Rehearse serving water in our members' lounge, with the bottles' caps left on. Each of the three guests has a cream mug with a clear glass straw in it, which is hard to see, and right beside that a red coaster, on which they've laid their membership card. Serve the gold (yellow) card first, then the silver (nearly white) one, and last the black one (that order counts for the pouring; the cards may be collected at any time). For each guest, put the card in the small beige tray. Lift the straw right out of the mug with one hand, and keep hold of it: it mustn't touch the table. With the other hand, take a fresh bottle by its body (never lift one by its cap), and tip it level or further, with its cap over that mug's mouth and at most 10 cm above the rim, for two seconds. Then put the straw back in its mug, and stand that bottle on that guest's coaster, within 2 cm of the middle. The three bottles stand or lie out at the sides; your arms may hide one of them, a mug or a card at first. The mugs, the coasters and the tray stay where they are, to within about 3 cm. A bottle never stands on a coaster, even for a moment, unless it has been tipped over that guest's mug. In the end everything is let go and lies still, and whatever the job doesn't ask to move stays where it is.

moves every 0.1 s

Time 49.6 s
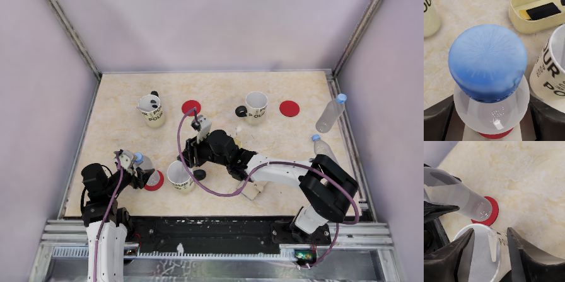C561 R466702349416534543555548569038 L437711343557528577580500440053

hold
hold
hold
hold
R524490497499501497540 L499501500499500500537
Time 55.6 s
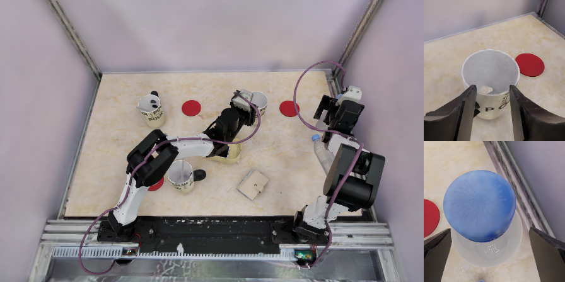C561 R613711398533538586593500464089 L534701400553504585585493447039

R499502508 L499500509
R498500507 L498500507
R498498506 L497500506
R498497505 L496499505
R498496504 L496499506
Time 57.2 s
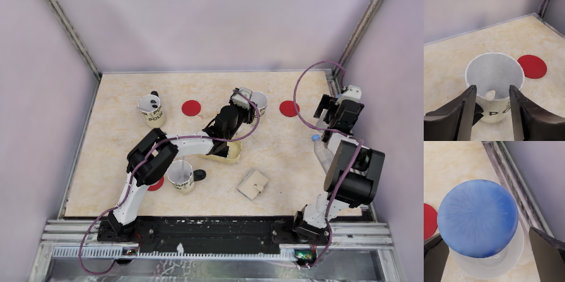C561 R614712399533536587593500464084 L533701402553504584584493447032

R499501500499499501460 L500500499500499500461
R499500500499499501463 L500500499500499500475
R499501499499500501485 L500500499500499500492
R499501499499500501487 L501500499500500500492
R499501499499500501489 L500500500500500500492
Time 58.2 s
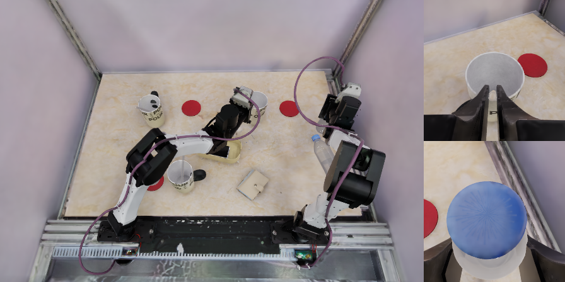C561 R614712400533541585594498465054 L533700402553506584585493447009

R473453497477494465490 L487423487498499503492
R464452502476490456490 L487411487
R464457502476489452490 L487412486
R469464498476491452490 L487421486
R474469496476492452490 L486430486
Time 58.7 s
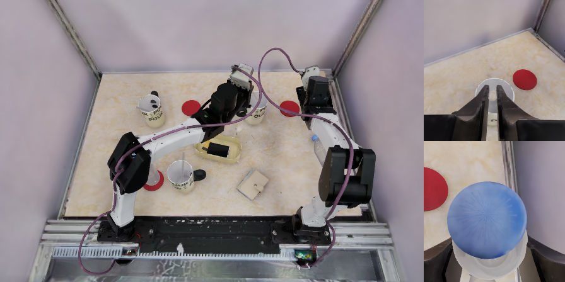C561 R593701402538553576586449493054 L530671399553507585585494448009

R475474497476493452490 L480436492499498501492
R474477498475493453490 L473439497499496501492
R472478497475494452490 L453442512500491500492
R471476496476494452490 L436444524500487499492
R471474495477494452490 L425451533501485499492
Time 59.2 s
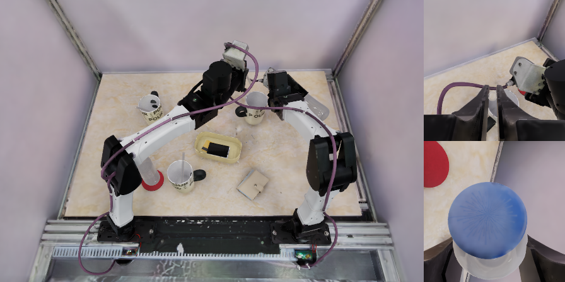C561 R576698405550554568550418528054 L521653403548509588588494453009

R472473495478494452490 L425456534502484498492
R475474495480495455490 L444463521503489498492
R478476496483496458490 L462469510503493497492
R486478495487499466490 L475472503503496497492
R492480495491500472490 L479472501503497497492
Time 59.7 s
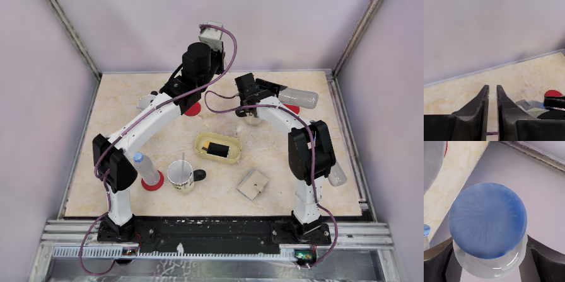C561 R561697407560548564511416553054 L505648413536509593593494464009

R498480495495502478490 L482471500504497497492
R501479495498503482490 L484473499504498497492
R503480495500504486490 L488477497504498497492
R503481495502504488490 L490480496503499497492
R505481494502504490490 L490480496503499497492
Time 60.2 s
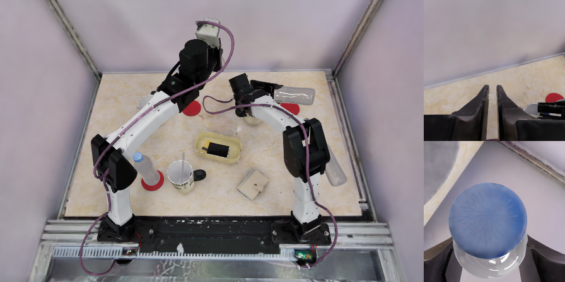C561 R559697408562546564503418557054 L503645414535508593594494465009

R506482494502504490490 L490479496503499497492
R506482494502504490490 L490479496504499497492
R506482494502504490490 L490479496504499497492
R506483495503504491490 L490479496504499497492
R505484495503504493490 L491482496503499498492
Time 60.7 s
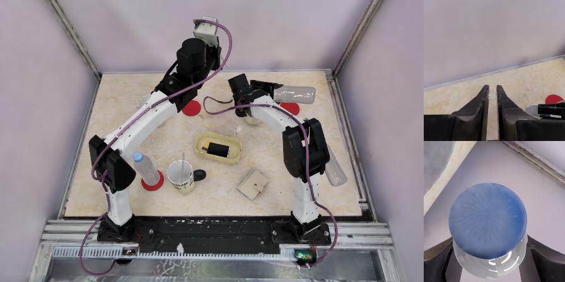C561 R559695407564543563499418557054 L501642413534506594594493466009

R505488496503503494490 L495488498
R505490497502503496490 L500496500
R504494498502502498490 L502503502
R502496499 L503506502
R501498500 L503507502
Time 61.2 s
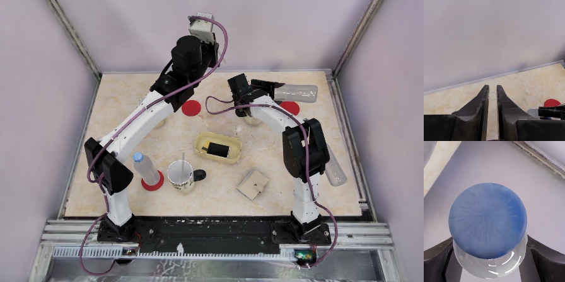C561 R561693407568539562496417556054 L500639412534504594594492466009

L503507502
L503506502
L503506502
L502506502
L503506502
L503506502
L503506502
L502504501
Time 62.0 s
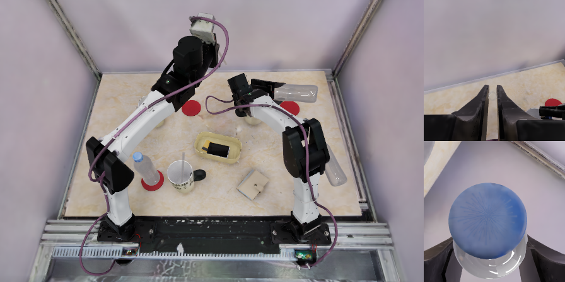C561 R561692407568539562497417555054 L500640413534505594594493467009

hold
hold
hold
hold
hold
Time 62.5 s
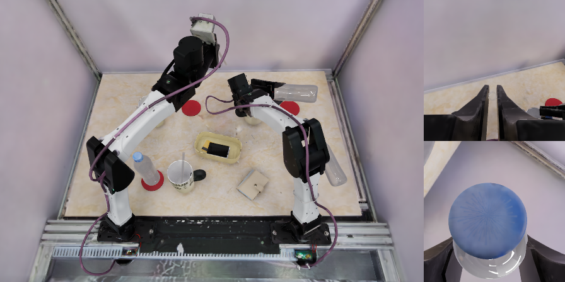C561 R561692407568539562497417555054 L500640413534505594594493467009

hold
hold
hold
hold
hold
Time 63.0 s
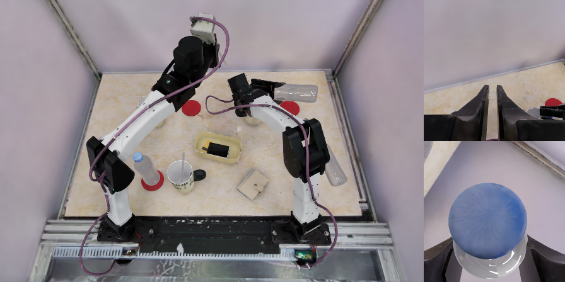C561 R561692407568538562497417555054 L500640413534505594594493467009

hold
hold
R499502500
R499502500
R499502500
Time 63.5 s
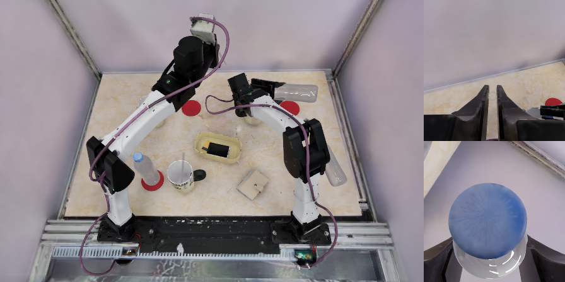C561 R560692407568539562497417555054 L500640413534505594594493467009

hold
R503504507507500515490
R506507515514501531490
R510506521522502544490
R514503525526504550490
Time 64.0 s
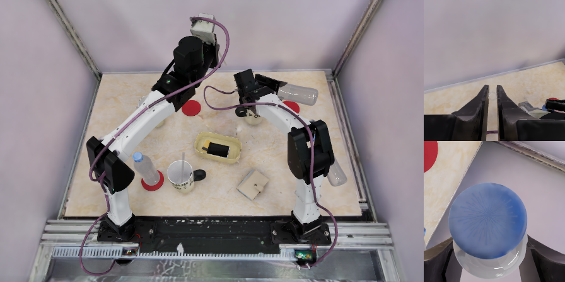C561 R563693410558547566519413545054 L500640413534505594594493467009

R514501525526505550490 L524506486501505499492
R508502527526503550490 L548512472502511498492
R503503528525502549490 L569523459502515498492
R501503528525501549490 L581533452502518497492
R501499530525501549490 L568540461503515497492
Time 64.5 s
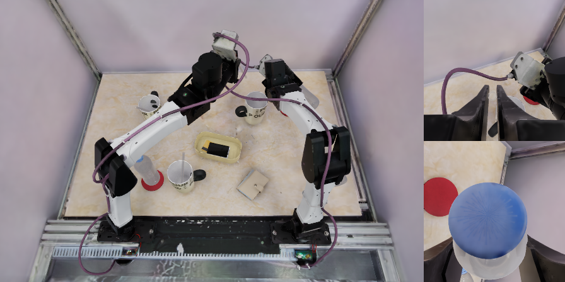C561 R571694415541553574563425519054 L517645402545505589589493455009

R502495530527501550490 L553543475503511496492
R501490531528501550490 L531553496503506496492
R501487532528501549490 L516561511502501497492
R499486531527500546490 L509568516
R498486531527499542490 L507568516
